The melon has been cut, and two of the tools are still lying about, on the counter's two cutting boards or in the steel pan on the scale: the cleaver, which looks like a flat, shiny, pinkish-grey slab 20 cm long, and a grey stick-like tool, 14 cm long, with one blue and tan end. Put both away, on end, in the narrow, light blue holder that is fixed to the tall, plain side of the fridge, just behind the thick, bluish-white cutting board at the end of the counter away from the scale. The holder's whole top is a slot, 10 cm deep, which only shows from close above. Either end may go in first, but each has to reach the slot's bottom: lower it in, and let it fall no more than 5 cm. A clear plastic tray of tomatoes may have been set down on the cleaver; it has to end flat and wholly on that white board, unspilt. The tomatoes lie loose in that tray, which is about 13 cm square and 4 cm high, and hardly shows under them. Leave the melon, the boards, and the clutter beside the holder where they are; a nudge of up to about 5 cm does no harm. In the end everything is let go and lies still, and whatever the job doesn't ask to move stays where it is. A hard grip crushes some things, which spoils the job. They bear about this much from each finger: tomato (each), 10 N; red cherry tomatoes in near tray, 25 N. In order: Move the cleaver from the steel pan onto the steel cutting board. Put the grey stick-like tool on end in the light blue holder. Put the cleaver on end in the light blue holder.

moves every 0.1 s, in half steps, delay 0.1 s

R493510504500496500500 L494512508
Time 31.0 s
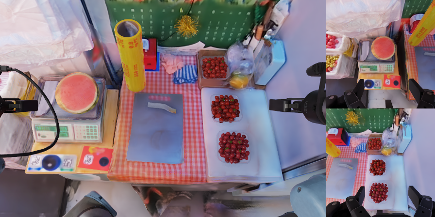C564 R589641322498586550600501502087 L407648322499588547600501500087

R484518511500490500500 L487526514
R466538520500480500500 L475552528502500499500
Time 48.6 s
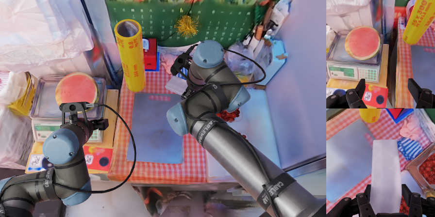C564 R537696364503598520559482579065 L439701332495582557600500509084

R621412574476476453490
R621410575476476453490
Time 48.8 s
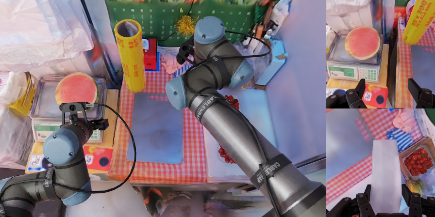C564 R548688371518598513549480585065 L439701332495582557600500509084

R621410574476474451490
R619412574476474451490
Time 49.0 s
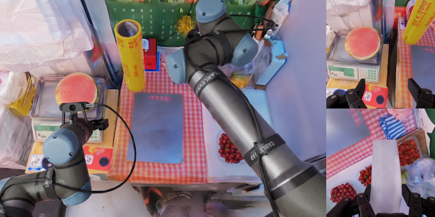C564 R559679377531595508540480590065 L439701332495582557600500509084

R620412576476474451490
R620410576476476451490
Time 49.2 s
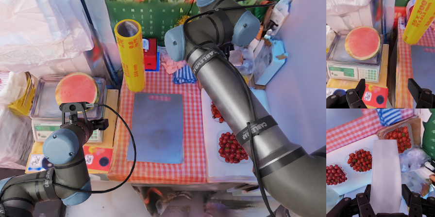C564 R570671384545589504529481594065 L439701332495582557600500509084

R620410576474476451490
R617412575474476453490
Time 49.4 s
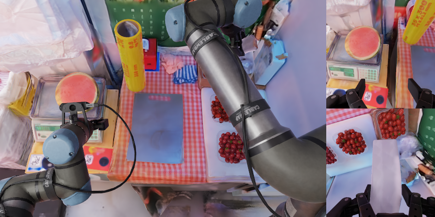C564 R581663391559581501518485597065 L439701332495582557600500509084

R620414576476476453490
R618434572481480462490
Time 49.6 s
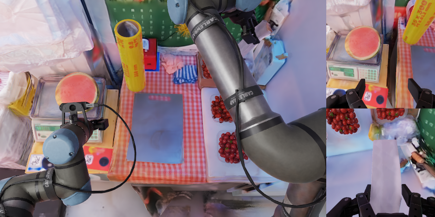C564 R589656396567574500512490599065 L439701332495582557600500509084

R620452570485484469490
R613482559491490482490
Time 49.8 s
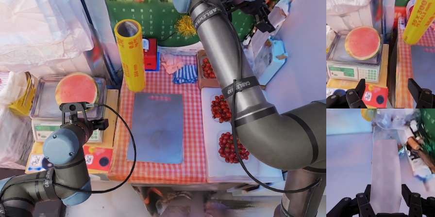C564 R602648405578562501502496600065 L439701332495582557600500509084

R607494555495494489490
R582506539
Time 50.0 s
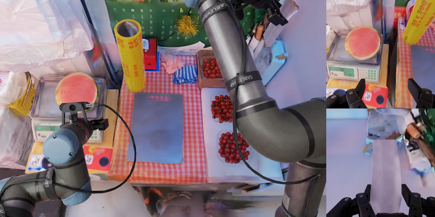C564 R613646410581558501499499600065 L439701332495582557600500509084

R563508532
R529506515
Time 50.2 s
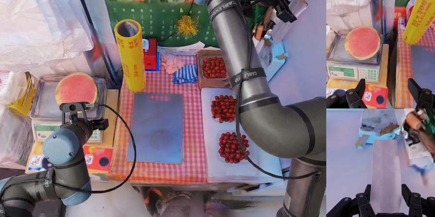C564 R619647413582557501499500600065 L439701332495582557600500509084

R513504509
R500500500
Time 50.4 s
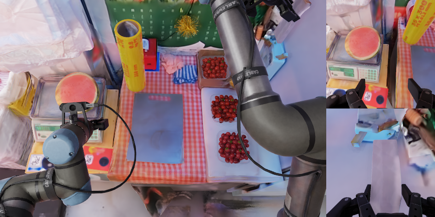C564 R623648415582557501499500600065 L439701332495582557600500509084

hold
R504518501
R509536502
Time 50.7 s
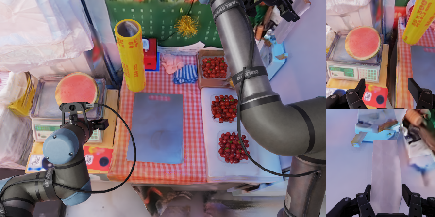C564 R623648415582557501499500600065 L439701332495582557600500509084

R510556499
R508558498
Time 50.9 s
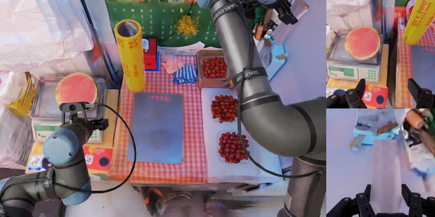C564 R624652415582557501498500600065 L439701332495582557600500509084

R504566499
R502568499
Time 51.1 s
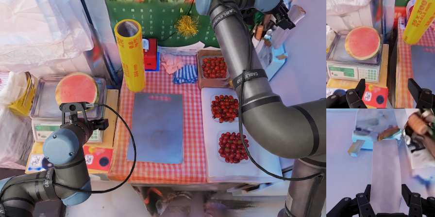C564 R624658415582557501498500600065 L439701332495582557600500509084

R502572499
R501572498
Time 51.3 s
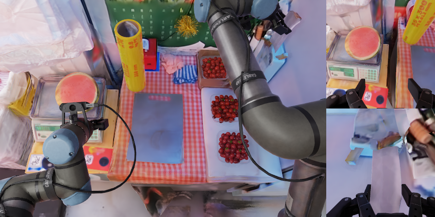C564 R624665415582557501498500600065 L439701332495582557600500509084

R502564499
R502558499
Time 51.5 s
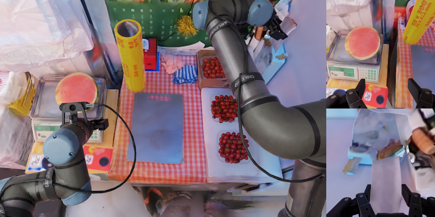C564 R624672415582557501498500600065 L439701332495582557600500509084

R502542499
R502538499
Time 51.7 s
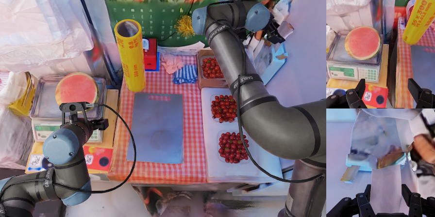C564 R624675415582557502498499600065 L439701332495582557600500509084

R502520499
R502510499
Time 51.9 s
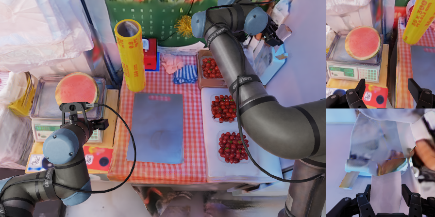C564 R624679415582557502498499600065 L439701332495582557600500509084

hold
hold
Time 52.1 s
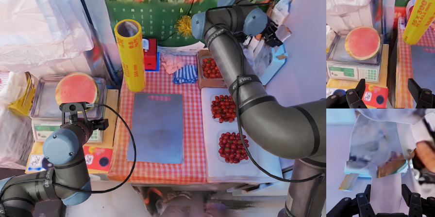C564 R624680415582557502498500600065 L439701332495582557600500509084

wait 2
R500500500500500500518
R500500500500500500518
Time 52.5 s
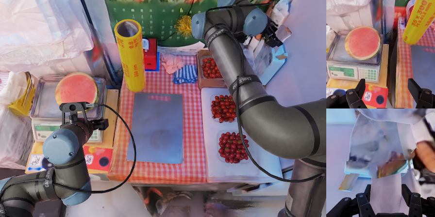C564 R624680415582557501498500600065 L439701332495582557600500509084

R498500501500500500518
R498500501500500500512
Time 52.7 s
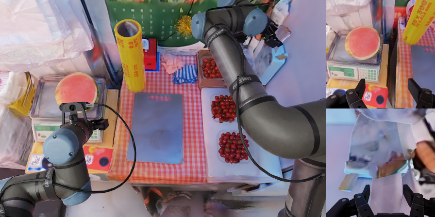C564 R624680415582557501498500600076 L439701332495582557600500509084

R481486499
R465470500
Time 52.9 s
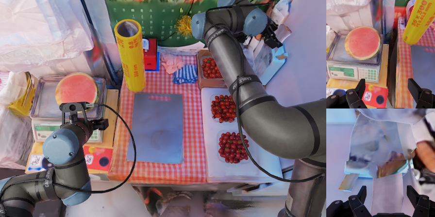C564 R624680415582557501498500600083 L439701332495582557600500509084

R435446492
R418434484
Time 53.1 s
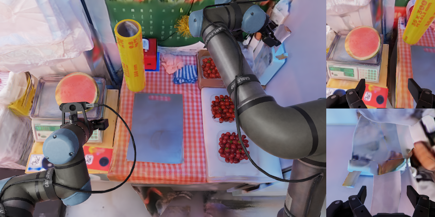C564 R621676415582557501498500600083 L439701332495582557600500509084

R412428469
R419428463
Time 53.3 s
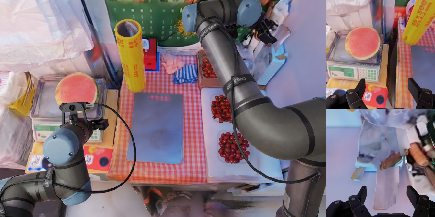C564 R615672414582557501498500600083 L439701332495582557600500509084

R438444466
R453458474
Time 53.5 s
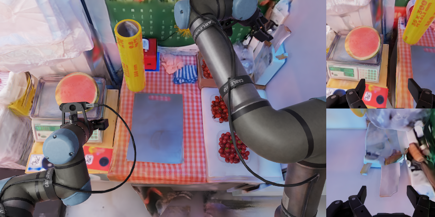C564 R606665410582557501498500600083 L439701332495582557600500509084

R478480488
R490488495
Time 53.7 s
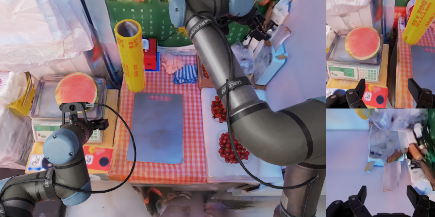C564 R603662408582557501498500600083 L439701332495582557600500509084

hold
hold
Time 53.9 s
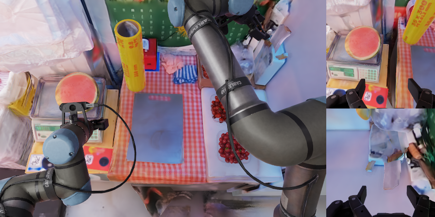C564 R602661408582557502498500600083 L439701332495582557600500509084

hold
hold
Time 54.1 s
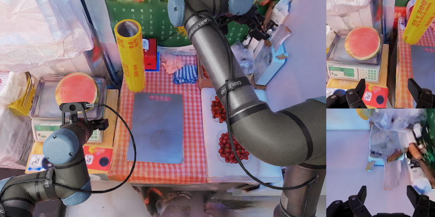C564 R602661408582557501498500600083 L439701332495582557600500509084

hold
hold
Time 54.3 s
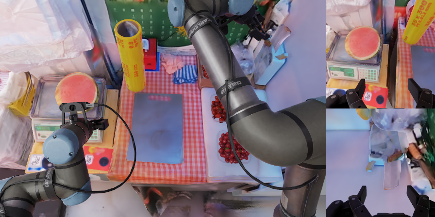C564 R602661408582557501498500600083 L439701332495582557600500509084

hold
hold
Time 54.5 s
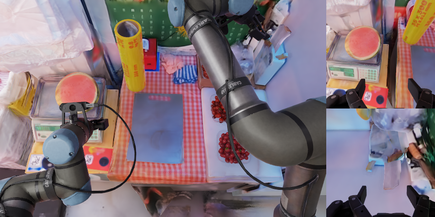C564 R602661408582557501498500600083 L439701332495582557600500509084

hold
hold
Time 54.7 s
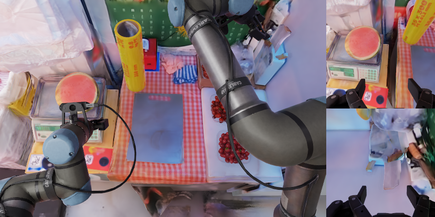C564 R602661407582557501498500600083 L439701332495582557600500509084

hold
hold
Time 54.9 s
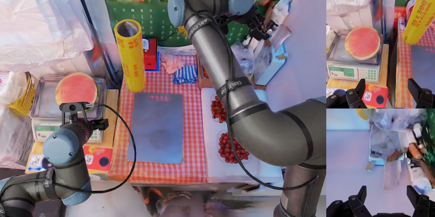C564 R602661407582557501498500600083 L439701332495582557600500509084

hold
hold
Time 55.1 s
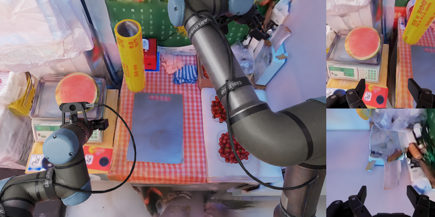C564 R602661407582557501498500600083 L439701332495582557600500509084

done
